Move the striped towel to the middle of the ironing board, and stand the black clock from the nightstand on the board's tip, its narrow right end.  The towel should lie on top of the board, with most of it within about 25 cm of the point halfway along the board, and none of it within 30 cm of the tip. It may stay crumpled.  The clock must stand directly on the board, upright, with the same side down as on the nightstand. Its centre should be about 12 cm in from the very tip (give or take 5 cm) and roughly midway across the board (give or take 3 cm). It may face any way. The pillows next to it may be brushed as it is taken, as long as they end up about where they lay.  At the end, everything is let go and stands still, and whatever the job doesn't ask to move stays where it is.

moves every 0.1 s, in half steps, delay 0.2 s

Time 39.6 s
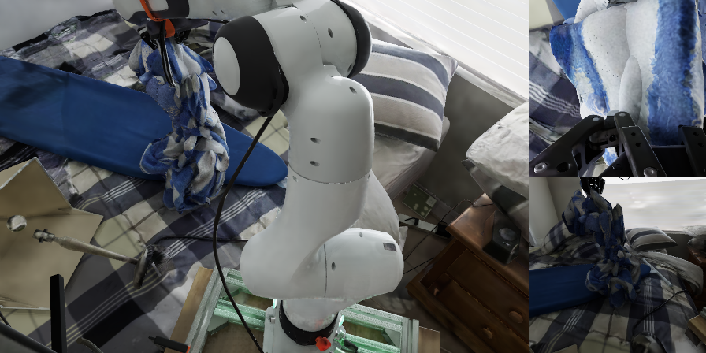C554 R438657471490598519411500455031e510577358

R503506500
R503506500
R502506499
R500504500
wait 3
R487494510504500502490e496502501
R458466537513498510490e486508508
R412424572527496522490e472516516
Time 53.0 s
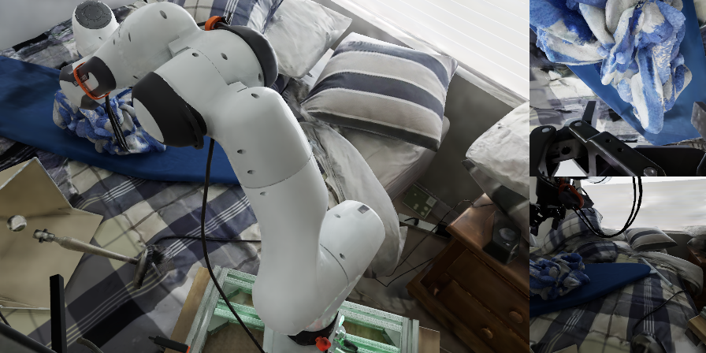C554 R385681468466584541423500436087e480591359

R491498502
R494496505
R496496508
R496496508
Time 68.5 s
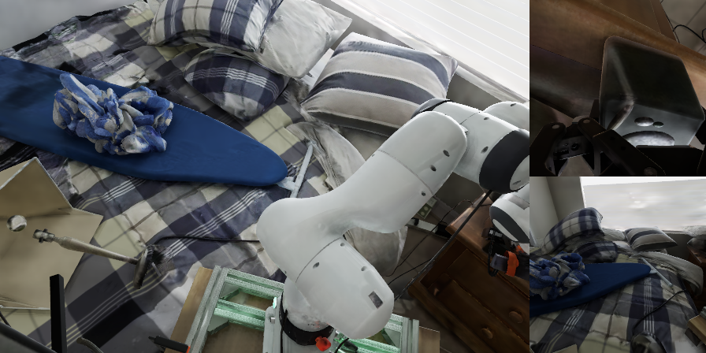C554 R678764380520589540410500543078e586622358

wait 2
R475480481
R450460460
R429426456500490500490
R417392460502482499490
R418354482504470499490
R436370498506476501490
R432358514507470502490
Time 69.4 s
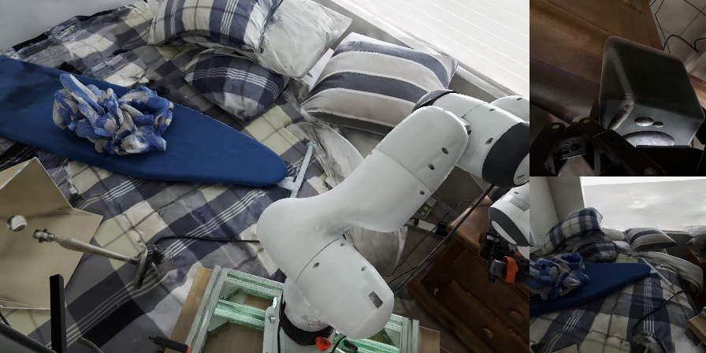C554 R671757374517591539407502537078e584614357

R426356518507464502490
R420346520507456502490
R434376515507468502490
R431370515507468502490
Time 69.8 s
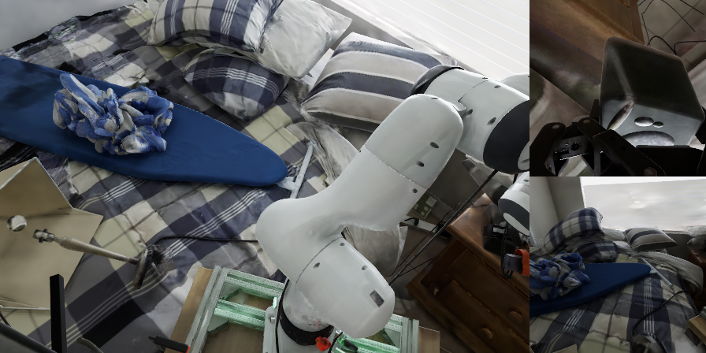C554 R665740375510591541402501521078e577600353

R425366514507464502490
R436394511507472502490
R450422510508484504490
R462452506508492504490
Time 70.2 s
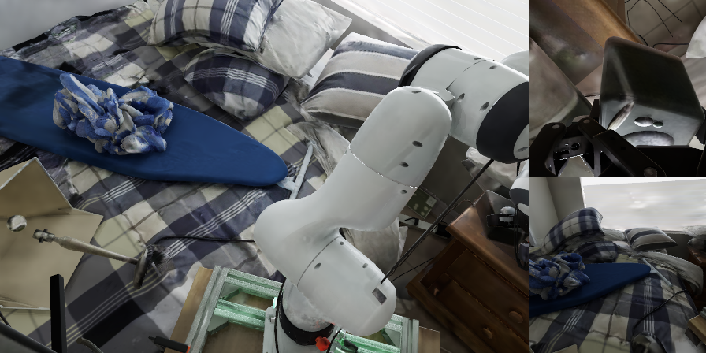C554 R659725377503591542400502504078e570590350

R470472503506496505490
R474480502505498504490
R478478504505498504490
R484478505506498501490
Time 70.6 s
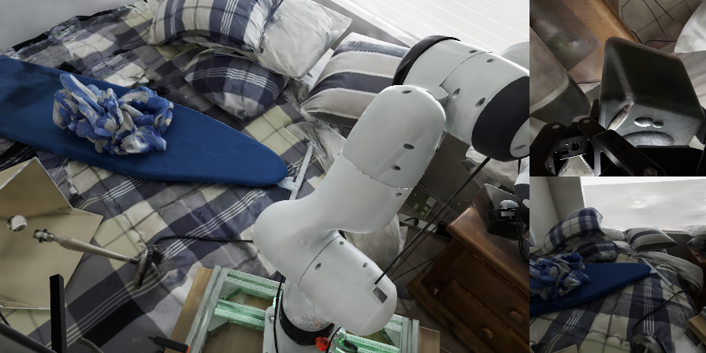C554 R657721377501590543400501502078e567586348

R489480506
R495486504
R498492501
hold
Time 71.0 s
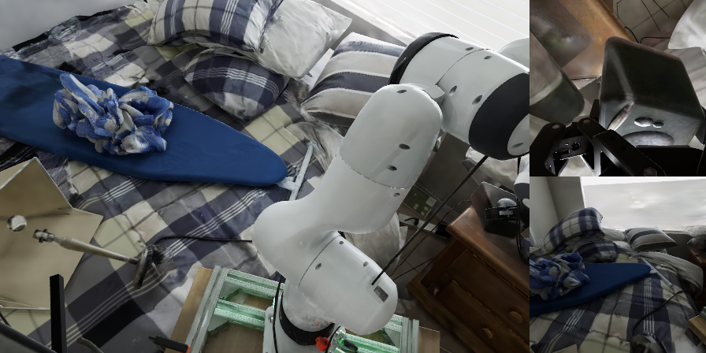C554 R654719378500590545400500501078e565584347

R503504500
R504506502
R504504502
R505504504
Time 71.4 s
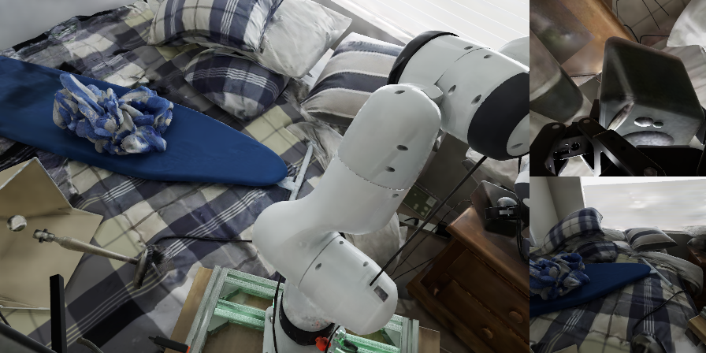C554 R654718378500589545400500500078e564583347

R500506513e502504506
R486508538500494500490e495506516
R464512578502486499490e485506529
R433516624502478499490e472508546
R398522663502470499490e459508559
R362530692502464499490e445510569
R328534706500458497490e430512576
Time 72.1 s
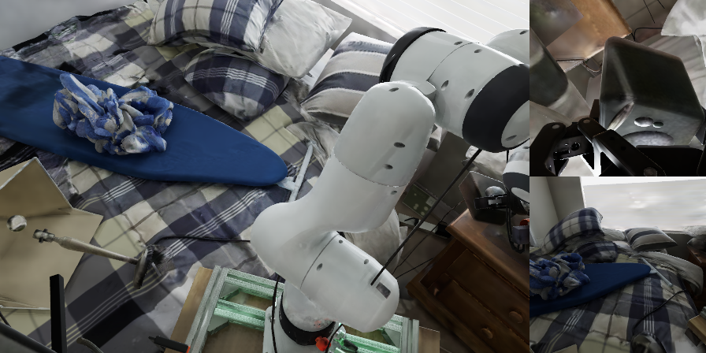C554 R645718393496588547400500491078e560583352

R298540706499454496490e416512578
R269542695500450493490e404514575
R339536625498466494490e431512552
R322536610500464493490e425512547
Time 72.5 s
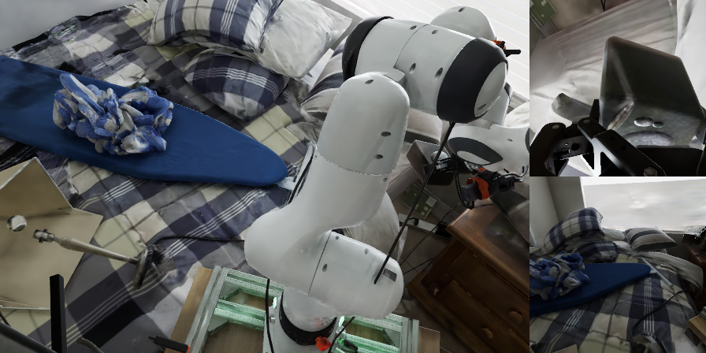C554 R613722427482587547406500466078e549584361

R298536601500460493490e416512541
R247538604502452493490e396510539
R307532573500466493490e419510529
R289534560498464491490e408510524
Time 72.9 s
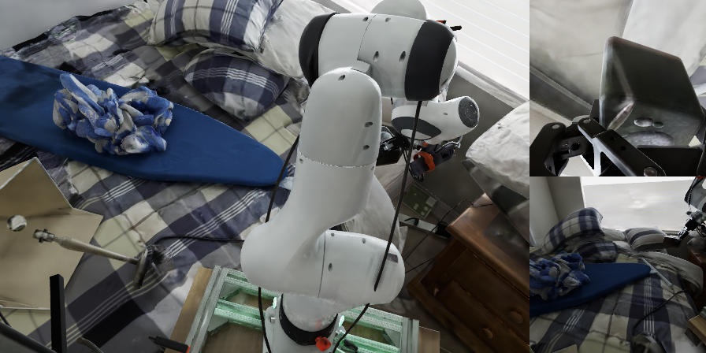C554 R580725446472586543416500445078e535585368

R279536540498462491490e405510517
R254536526500456493490e394510510
R242538507500456493490e388510502
R256538489500458490490e391512495
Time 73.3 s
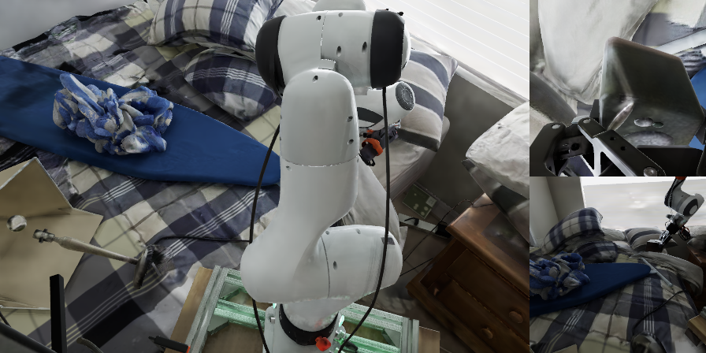C554 R541728455463585537431501428078e519586370

R291536476500464490490e404510490
R336530469500470490490e423510488
R385526471501478492490e444508490
R437520480501486492490e466506495
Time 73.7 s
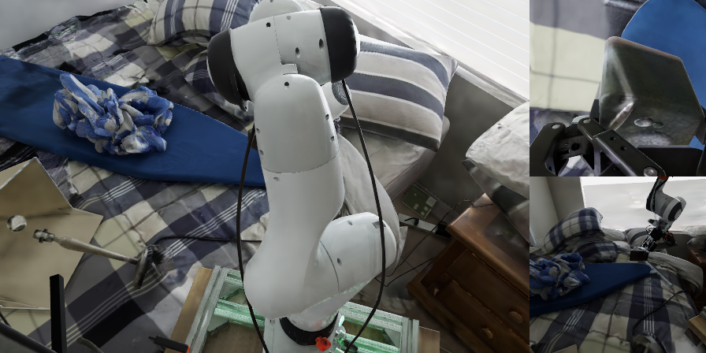C554 R502732453457586527449501414078e504586369

R481514492502494493490e486506501
R509512498502500493490
R518510504501502494490
R518510504
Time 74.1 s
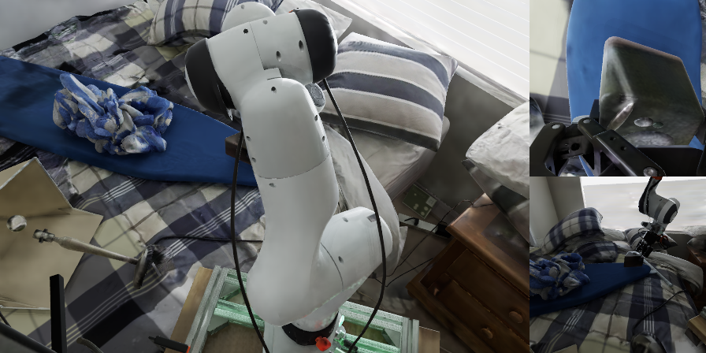C554 R492733450456586525455502411078e499587367

R517510502
R517510502
R514508502
R507508502
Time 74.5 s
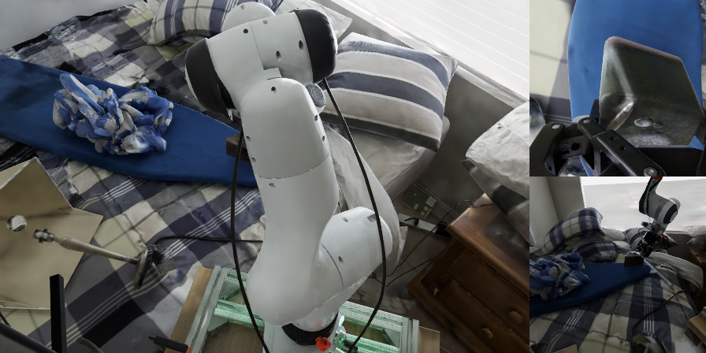C554 R493734450457587525454503411078e499587367

R502504503
R497502502
R495500504
R496500505
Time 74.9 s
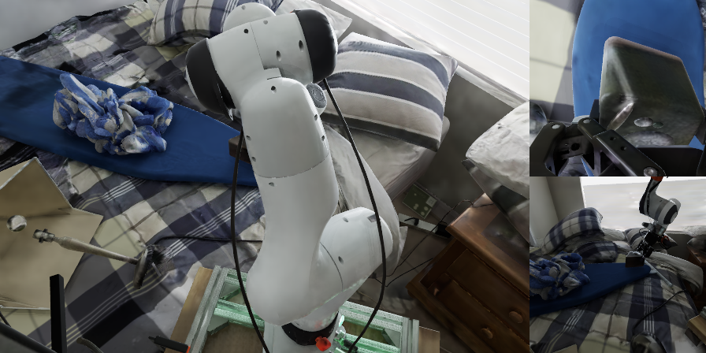C554 R494735450458587525454503411078e499587368

R498500504
R501500504
hold
hold
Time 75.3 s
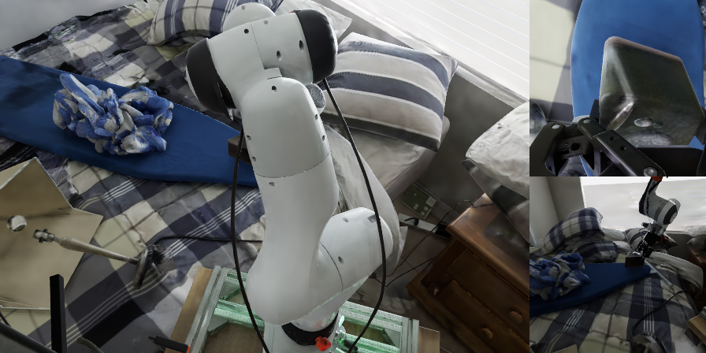C554 R494735450458587525454503411078e499587368

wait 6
R500504500
R500510503
R500512503
R500516503
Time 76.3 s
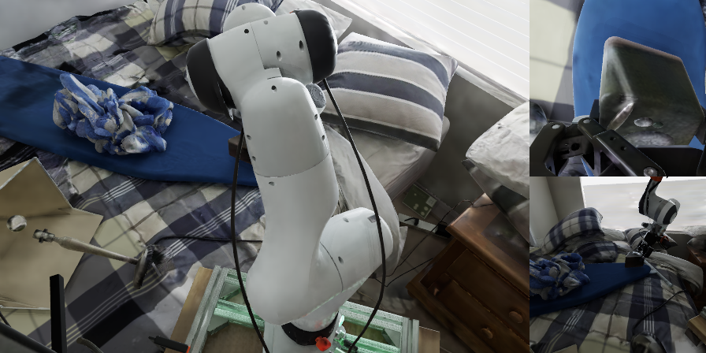C554 R494735451458587525454503411078e499588368

R501518504
R501518504
R499518506
R498518507
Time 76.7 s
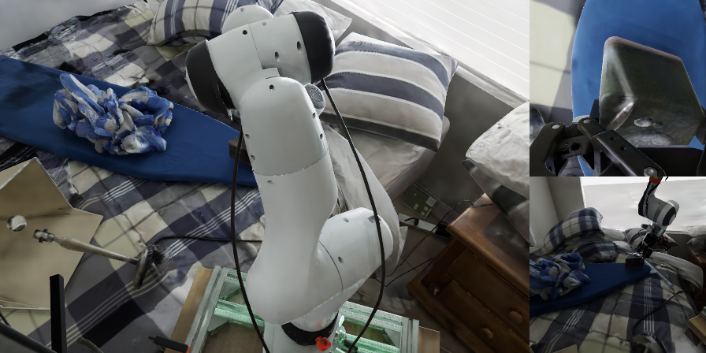C554 R494737450459588524455503411078e498589370

R496516505
R496516505
R496516505
R496514505
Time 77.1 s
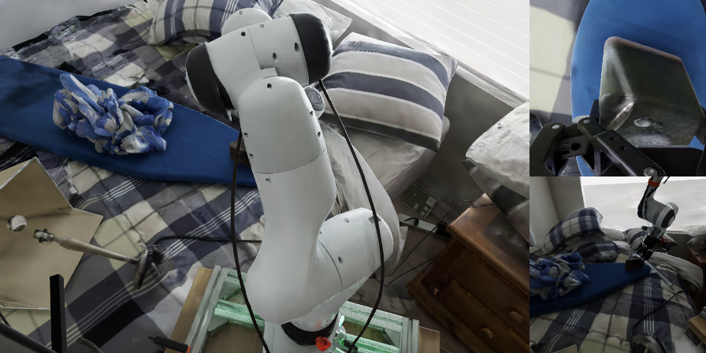C554 R495740451459588524455503411078e498591371

R495516504
R495518504
R495516504
R495516504
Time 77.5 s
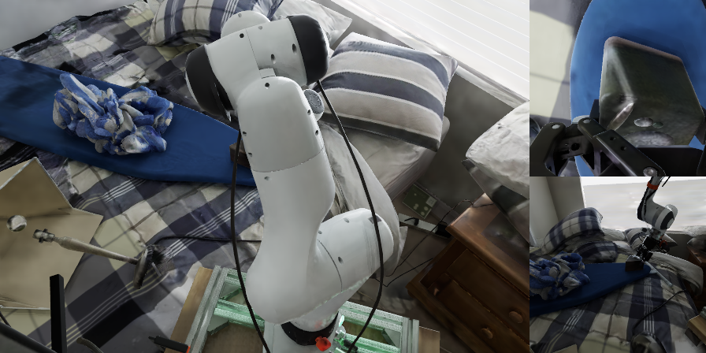C554 R495742451459588524455503411078e497592372

R497522502
R497524502
R500500500500500500490
hold
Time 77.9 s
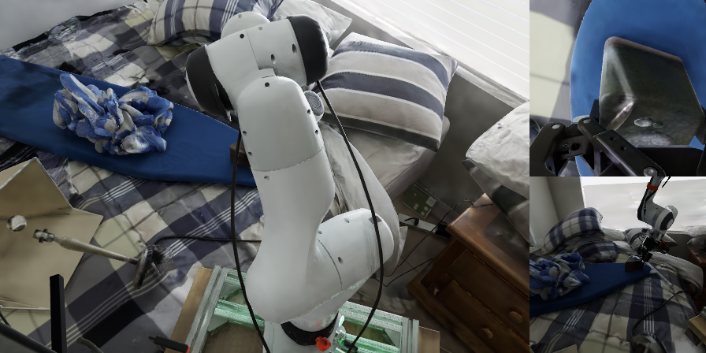C554 R495743451459588525454504411078e497593373

hold
hold
R502500499500500500514
R502500499500500500510
R502500499500500500510
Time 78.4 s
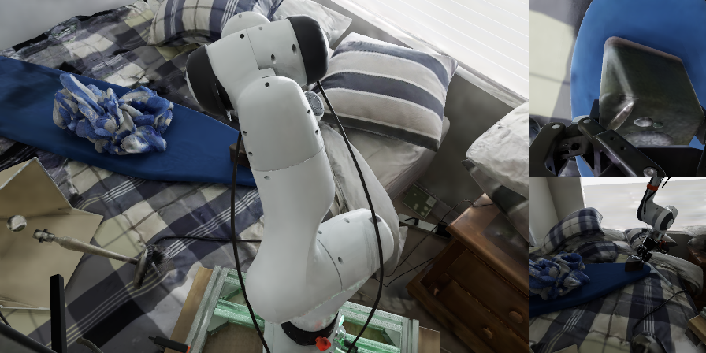C554 R495743451459588525454504411078e497593373

R500502497
R502504493
R501504492
R501504492
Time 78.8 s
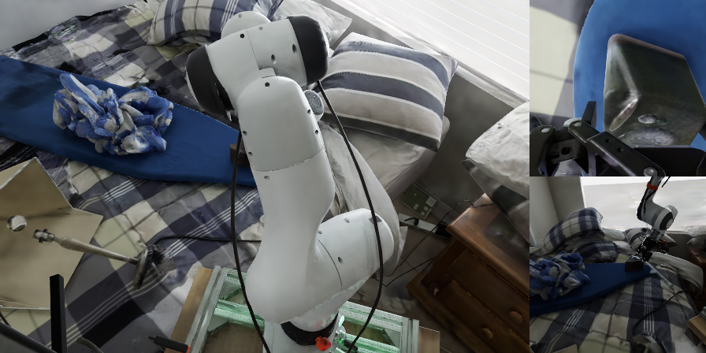C554 R495742452459588526454505411088e497593373

R498504491
R498504491
R497504492
R499502496
R511476492
R525450486
R530424480
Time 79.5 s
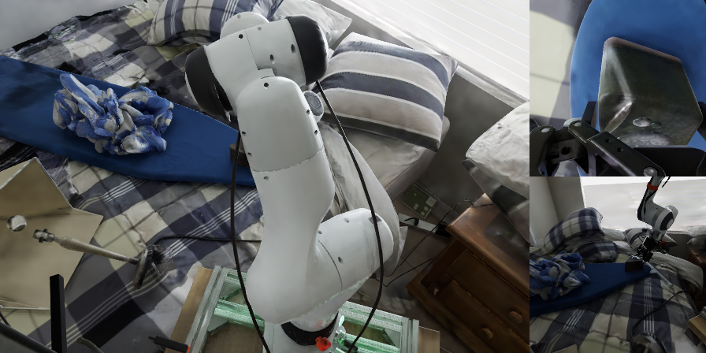C554 R495743451459588525455504411088e497592372

R531402474
R525378471
R520364470
R514354469
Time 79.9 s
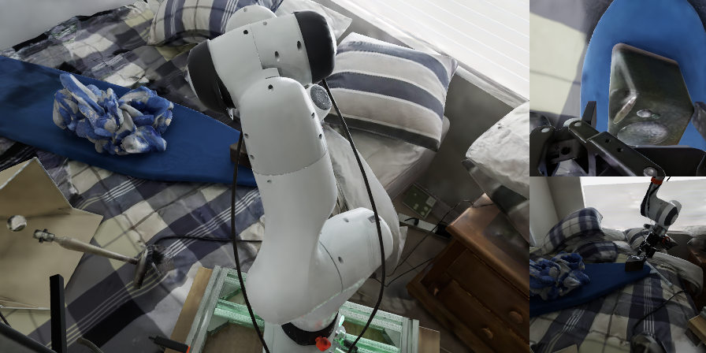C554 R501734450461588525455505411088e501586367

R511348469
R504388472
R499428478
R497464482
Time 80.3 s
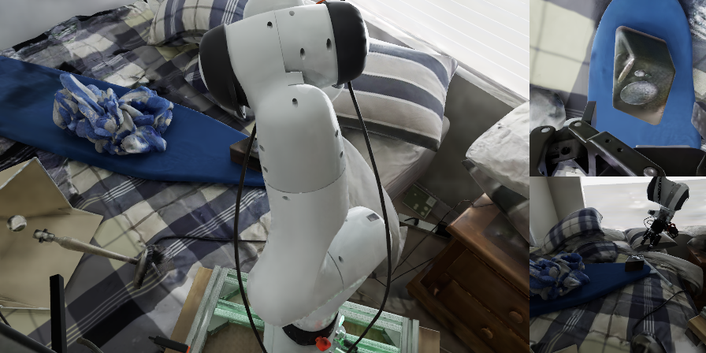C554 R504715448459588525455505411088e507576356

R499486486
R501492492
R502492496
R503488500
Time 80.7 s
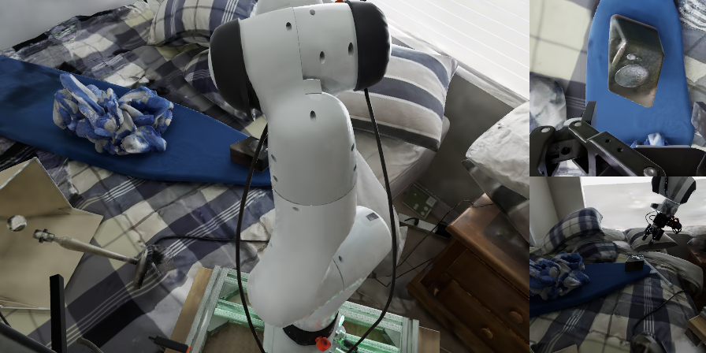C554 R504712445458587525455504411088e510573351

R501488502
R501492502
R503496500
hold
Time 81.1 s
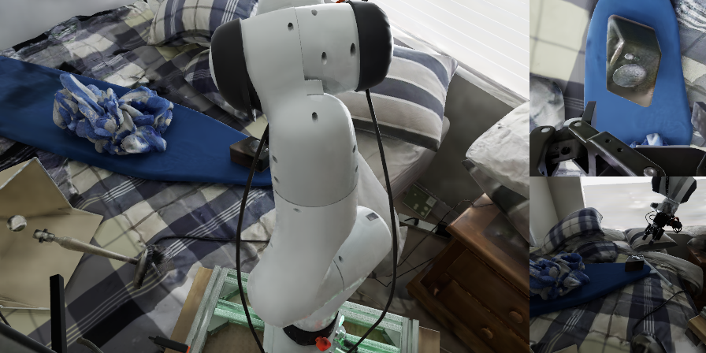C554 R504710446458587525455504411088e511572350

hold
hold
hold
hold
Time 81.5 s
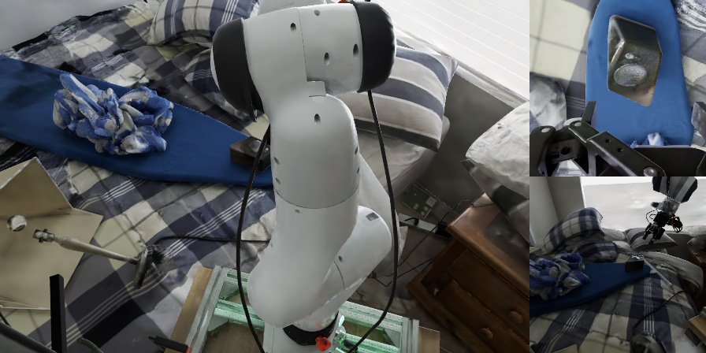C554 R504710445459588525454504411088e511572350

hold
hold
hold
hold
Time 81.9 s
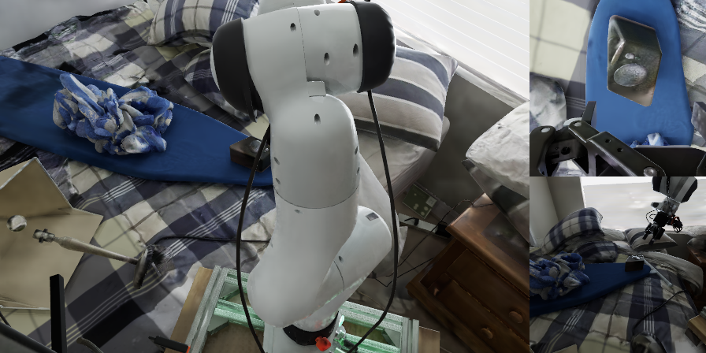C554 R504710445459588525454504411088e511572350

hold
hold
hold
hold
